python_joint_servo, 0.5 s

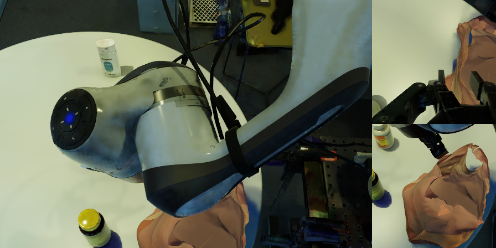R joints 12 18 2 -109 -12 103 -17, 510 82 152, -30 -26 -92, -61 79 -2, 38. Camera 473 395 815, 4 -54 -84, -100 -7 0
arm.servo_j([0.209, 0.309, 0.041, -1.899, -0.218, 1.796, -0.297])
arm.gripper.move(0.038)

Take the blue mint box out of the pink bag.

arm.servo_j([0.196, 0.238, 0.044, -1.992, -0.167, 1.863, -0.278])
arm.gripper.move(0.039)
